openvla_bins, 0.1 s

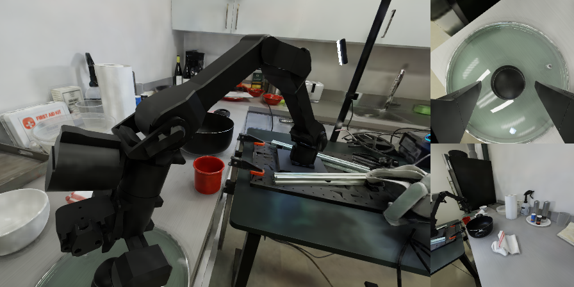R -158 191 293, -38 91 19, -61 -40 68, 77. Camera 377, 8 -89 -45

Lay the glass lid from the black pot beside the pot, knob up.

131 118 125 129 128 127 237
